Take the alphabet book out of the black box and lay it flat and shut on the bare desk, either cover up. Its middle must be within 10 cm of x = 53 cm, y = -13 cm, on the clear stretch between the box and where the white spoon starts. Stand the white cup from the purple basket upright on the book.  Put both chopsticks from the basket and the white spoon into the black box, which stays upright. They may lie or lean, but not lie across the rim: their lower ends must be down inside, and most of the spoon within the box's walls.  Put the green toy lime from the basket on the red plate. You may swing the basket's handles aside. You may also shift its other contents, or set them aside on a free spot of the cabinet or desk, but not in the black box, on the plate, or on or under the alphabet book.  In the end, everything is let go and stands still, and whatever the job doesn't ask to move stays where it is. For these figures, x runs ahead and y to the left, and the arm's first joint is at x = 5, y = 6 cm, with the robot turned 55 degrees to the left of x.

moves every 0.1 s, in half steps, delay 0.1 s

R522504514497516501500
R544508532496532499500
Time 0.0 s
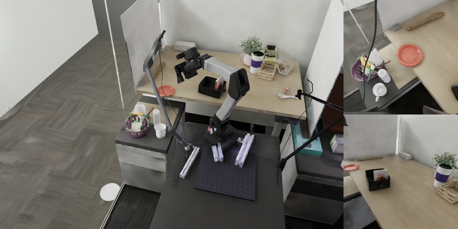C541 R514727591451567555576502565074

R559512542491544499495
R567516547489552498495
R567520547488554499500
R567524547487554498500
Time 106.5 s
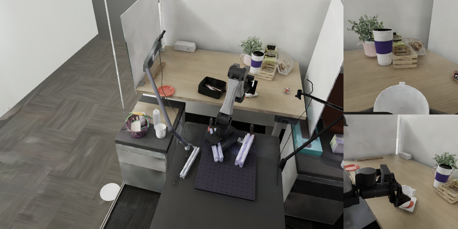C541 R635766631558505581582499442073

R504496501
hold
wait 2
R495502489
R488502478
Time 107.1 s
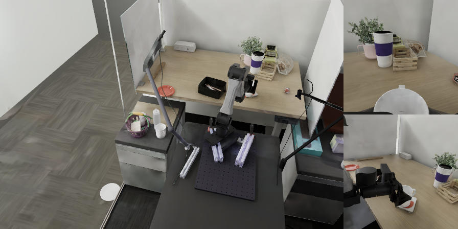C541 R635765632558503581582499442073

R478504464496500502500
R467510452491500506500
R463498447491500506500
R462484448494500506500
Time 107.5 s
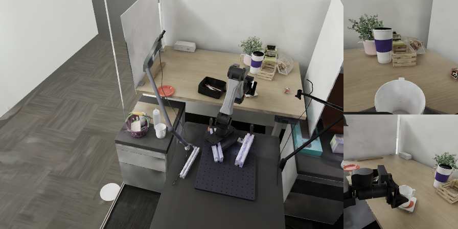C541 R632766626558507581581498442073

R456454447488492511500
R454430443480486516500
R446382452484476513500
R439356462489468509500
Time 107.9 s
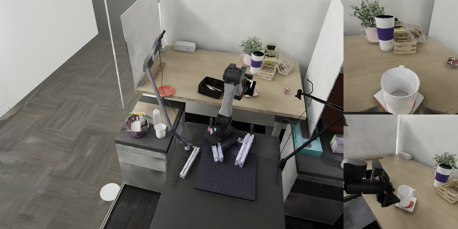C541 R625760617552527581584497446073

R434378480494464506484
R428394496501462498484
R421426496497462498495
R437458497497472498506
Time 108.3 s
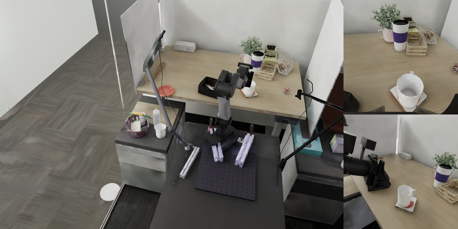C541 R615746612538536585592498460059

R431460500499470494480
R420464497497470493482
R406462493496466492495
R433460499502474494506
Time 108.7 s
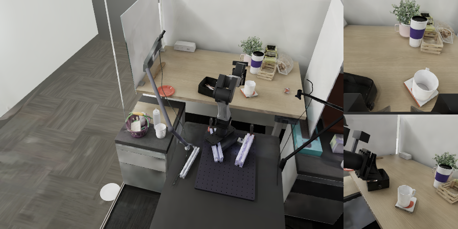C541 R603743611525541588597495474041

R435460497503474492482
R425468493497472493484
R408470490494468494500
R409466492497466493494
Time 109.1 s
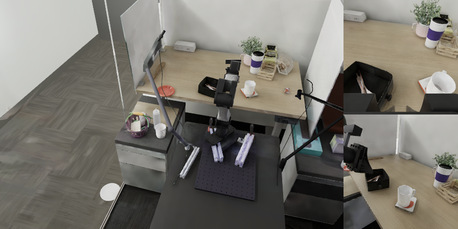C541 R591741610513545589599492489025

R410468491498466492488
R417476491497468491500
R417482491496468492496
R417486491494468491493
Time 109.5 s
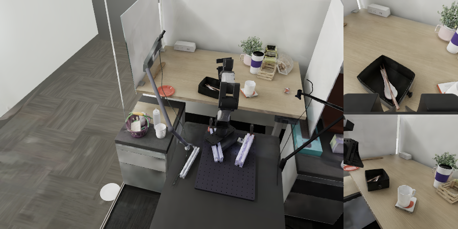C541 R576739609497549587599489509004

R426486492496472492500
R428492493494470494500
R425500493491470492500
R432506493490472493500
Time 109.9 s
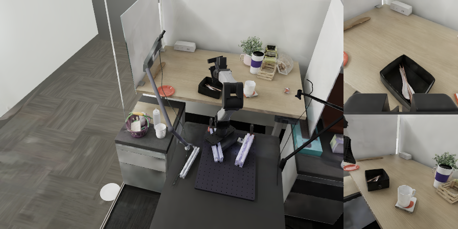C541 R563739608483553583595487528005

R431510492490470493495
R428512493490468493495
R434510495492470494500
R431514492492470494500
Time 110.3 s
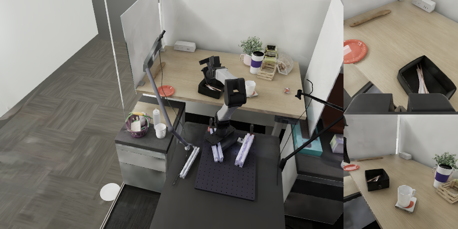C541 R551742608473560575589486544000

R423516492490466493500
R429512491491468496500
R429514491491468496500
R424516488491466496500
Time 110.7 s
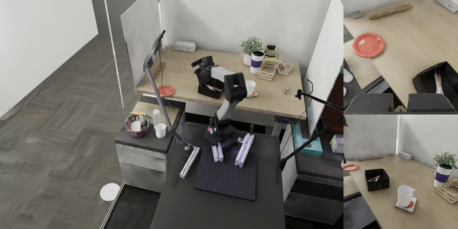C541 R540745607464565567580486558000

R422516487491466496500
R420520483488468497500
R417520483488468497500
R411520482489468498500
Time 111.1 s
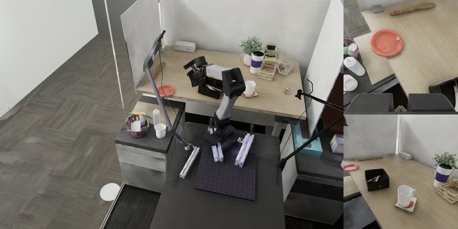C541 R527750606455570555569487572000

R438514485492478497500
R439514483494480498500
R432514483493478500500
R418520479491474499500
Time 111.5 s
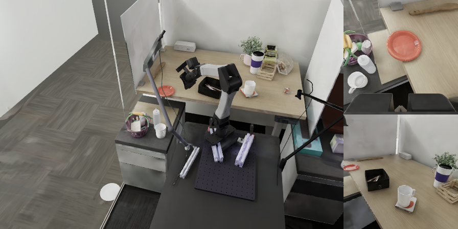C541 R516753604451574546559489580000

R436516484493480500500
R437514482493482500500
R430514482493484500500
R416518478493480500500
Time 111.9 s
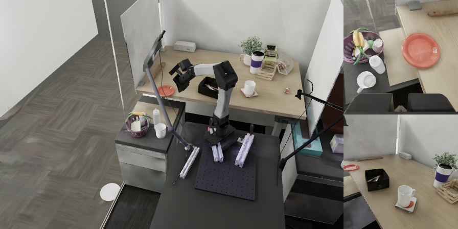C541 R505757602448576538550491586000

R437516480493486500500
R438516481494488501500
R430516480494490501500
R416520475494488501500
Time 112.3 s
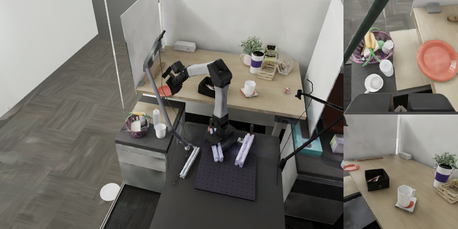C541 R494761600446578531541493591000

R438518478494494501500
R443518481494496501500
R437518482493496500500
R421522478493494500500
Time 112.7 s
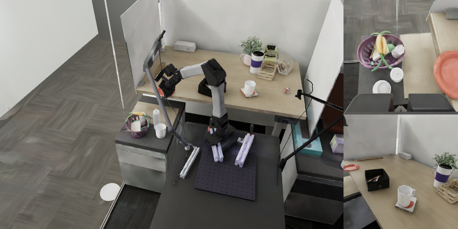C541 R483765596445579525535495593000

R441518477494496501500
R443520477494496498500
R437518480494496498500
R423524478494492498500
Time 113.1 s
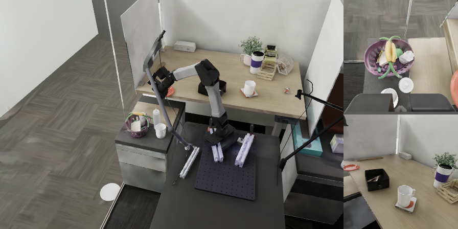C541 R472769594443580521530496595000

R446522476494494498500
R447526475492496497500
R442526476492496497500
R426530475492494497500
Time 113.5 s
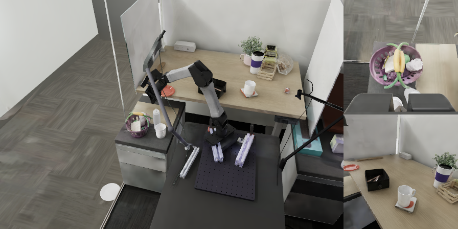C541 R461773591443580517525497597000

R447526475492496497500
R451532477494498498500
R446536481494500498500
R436540481494500498500
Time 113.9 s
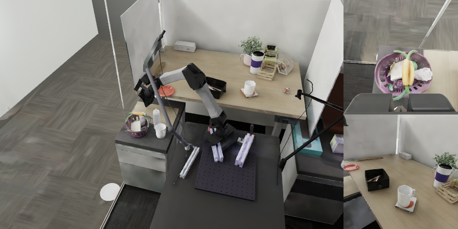C541 R451777588443581513521499598000

R435550478495500497500
R437556480495502497500
R445552485495504497500
R457562488495504497500
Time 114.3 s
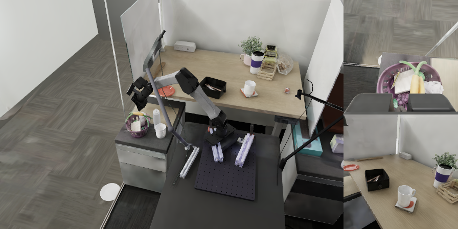C541 R439785586442581511518500598000

R464570493495506497500
R477556494497506498500
R486558496497504498500
R491552496
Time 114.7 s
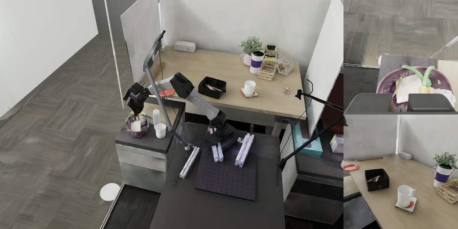C541 R435795586444582511519501598000

R491550499
R496538495
R499534494
R496528495
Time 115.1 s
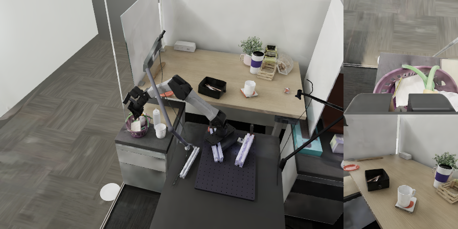C541 R434802586444582511519501598000

R495526497
R498528496
R499528494
R498528496
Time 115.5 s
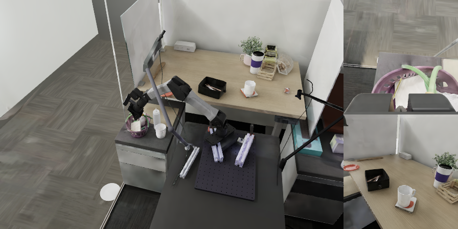C541 R434805586443582511519500598000

R498526496
R498524496
R499518494
R498512496
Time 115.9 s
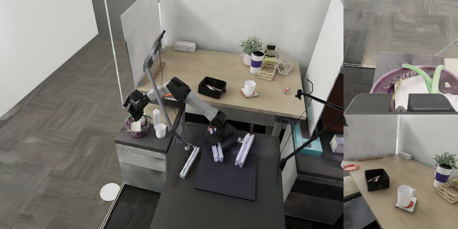C541 R433808586444582511519500598000

R498508496
R498506496
R501508496
R499508494
